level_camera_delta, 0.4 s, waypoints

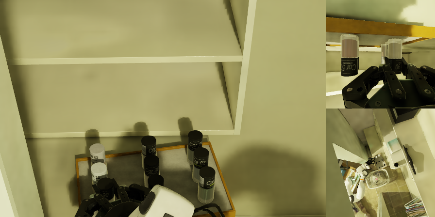R -100 632 564, -36 33 87, -92 0 -38, 26. Camera 1504, -1 63 77, 100 1 0

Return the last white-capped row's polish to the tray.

R496502497500499500521
